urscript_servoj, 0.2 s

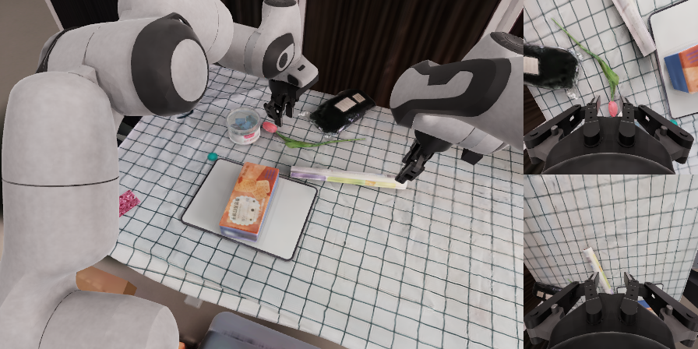R joints 16 15 -4 -119 15 136 53, 572 -94 171, 1 17 -99, -100 9 0, 50. L joints 17 43 -21 -90 14 131 56, 706 241 84, 1 -7 -100, -95 31 -3, 40. Camera -3 0 795, 55 24 -80, 40 -92 -1
servoj([0.2807, 0.2589, -0.0655, -2.0837, 0.2598, 2.3725, 0.9169]) # right
rq_move(104) # right
servoj([0.3024, 0.7559, -0.3661, -1.5664, 0.2426, 2.2870, 0.9771]) # left
rq_move(136) # left

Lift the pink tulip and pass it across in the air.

servoj([0.2856, 0.2595, -0.0681, -2.0840, 0.2607, 2.3733, 0.9155]) # right
servoj([0.2670, 0.7546, -0.3272, -1.5505, 0.2851, 2.2577, 0.9204]) # left
